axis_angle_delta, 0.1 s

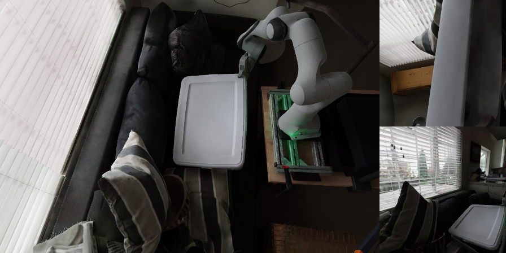R 274 -303 365, 39 91 17, -10 22 -97, 14. Camera 502 634 1547, 4 -45 -89, -100 -7 -1

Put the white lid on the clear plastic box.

position: -0.5 -0.8 -3.9; rotation: -0.66 0.63 0.42 1.0; gripper: 0.0
